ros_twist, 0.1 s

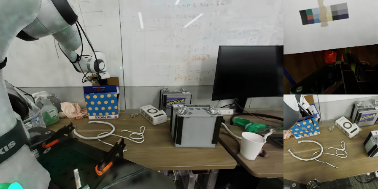R 678 408 185, 14 9 -99, 95 29 16, 11. Camera -10 -283 492, 85 43 -31, 44 -90 -1

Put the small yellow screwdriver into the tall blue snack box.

twist: {linear: {x: -0.008, y: 0.002, z: -0.070}, angular: {x: 0.00, y: -0.02, z: 0.03}}
gripper: {position: 0.000}
